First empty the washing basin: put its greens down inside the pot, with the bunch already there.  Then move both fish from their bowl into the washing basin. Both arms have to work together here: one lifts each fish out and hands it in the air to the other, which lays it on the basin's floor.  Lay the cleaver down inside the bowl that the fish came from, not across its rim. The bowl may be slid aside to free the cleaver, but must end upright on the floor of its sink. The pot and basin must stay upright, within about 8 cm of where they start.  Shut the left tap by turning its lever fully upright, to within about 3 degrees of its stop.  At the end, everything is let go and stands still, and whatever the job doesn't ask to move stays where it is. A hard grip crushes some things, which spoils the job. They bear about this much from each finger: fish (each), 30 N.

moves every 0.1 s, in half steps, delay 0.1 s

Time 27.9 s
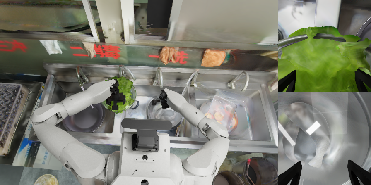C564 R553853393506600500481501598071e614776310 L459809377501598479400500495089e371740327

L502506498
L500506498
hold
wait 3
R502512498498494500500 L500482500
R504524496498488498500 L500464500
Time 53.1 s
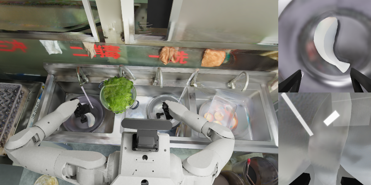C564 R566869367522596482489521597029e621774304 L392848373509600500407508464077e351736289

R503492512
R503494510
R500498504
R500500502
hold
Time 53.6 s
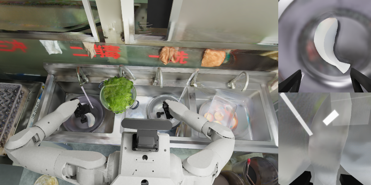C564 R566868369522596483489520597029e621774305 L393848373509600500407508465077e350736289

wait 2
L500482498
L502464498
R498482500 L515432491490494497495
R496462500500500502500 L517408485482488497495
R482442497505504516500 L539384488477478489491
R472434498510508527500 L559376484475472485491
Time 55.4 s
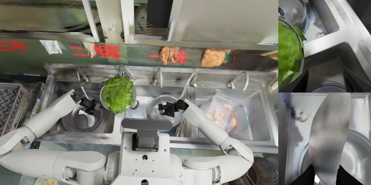C564 R542823365444583505506498600028e638770277 L437794356565571474458505409055e346721285

R478472475500506526500 L538478492495484486500
R472462472500506532500 L557466485489478481500
R462446472502510542500 L589458481490474471500
R471458476502506532500 L567468484495482476500
R468464468500506532500 L571472480497484476500
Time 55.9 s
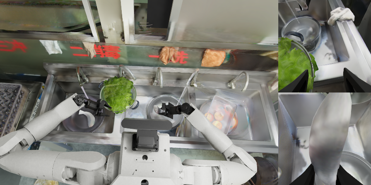C564 R534808360421560514516498599028e639771264 L456784353584552484478506403055e345721283

R458440472503510546500 L597464484496474466500
R450422469505514556500 L621456481493470456500
R435426460503512554500 L628456468495476454500e514560505
R421424459505510554500 L629458474495474454500e521582509
R414424463509508548500e433564450 L629456476495470454500e527594508
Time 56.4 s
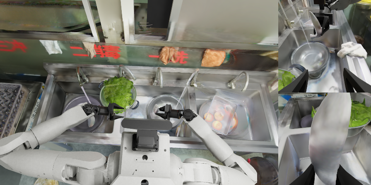C564 R525792356407527524525500597028e636774253 L477776350596529501499506400055e347726283

R412430469510506539500e426568460 L637454476495468450500e537610510
R433446480510504527500 L616460469494476458500e537602510
R453460487507502520500 L586470469494486468500e532582506
R478480493503502510500 L539490482495496486500
R494494496 L508498496
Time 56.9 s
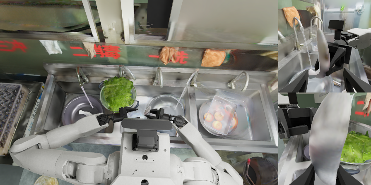C564 R508779351404500529529501596028e623786246 L501768345599499517517499401055e353744285

R496498496 L495500510
R498498496 L496502506
R498498496 L496502504
R498498496 L496502504
L496500504
L498500502
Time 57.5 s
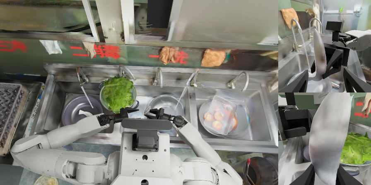C564 R508779351404500529529501596028e623786246 L500768346598500518518500402055e353746286

hold
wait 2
L512500507496500500500
L523500513490500499500
L539496520486500497500
L555492521486500495500
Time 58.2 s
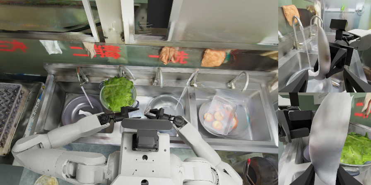C564 R508779351404500529529501596028e623786246 L502769348598502519519496402055e355748287

L559492517492502494500
L559494511
L549496507
L540496506
L522498501500500500495
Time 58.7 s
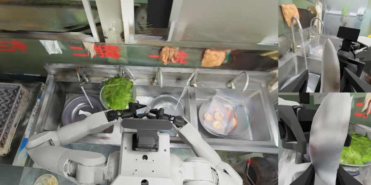C564 R508779351404500529529501596028e623786246 L514767352598500519518490402055e363759294

L510498499500500500495
L504498498500500500492e504510494
L502500498500500500492e504510494
L502502496500500498492
L504502494500502498492
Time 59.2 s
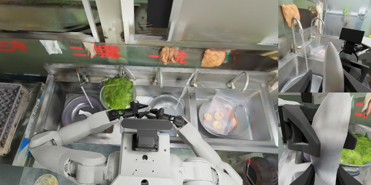C564 R508779351404500530530501596028e623786246 L515767353598501519519491402042e365761294

L502500498500502500492
L502498500500500500492
L500498500500500500492
L500500500500500500492
L500502500500500500492
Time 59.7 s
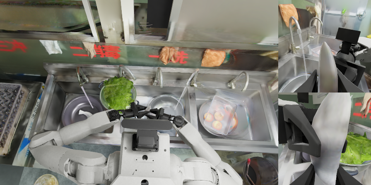C564 R508779351405500531531501595028e623786246 L516767352598500518518491402027e365762294

L500502502500500500492
L500502502500500500492
L500500500500500500492
L500500500500500500492
L500500500500500500495
